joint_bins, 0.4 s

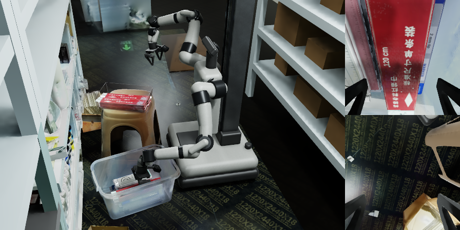R joints -27 131 -29 -105 3 -76 -55, 271 -449 540, -13 12 -98, 66 75 0, 89. L joints -5 41 -11 -98 -87 -61 -54, 475 267 160, 17 3 -98, -24 97 -1, 84. Torso joints 76. Base. Camera 545 1633 1542, -15 -81 -56, -98 18 0

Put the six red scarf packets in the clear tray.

128 130 129 128 130 127 128 252 128 132 127 124 135 128 125 239 122 128 128 128
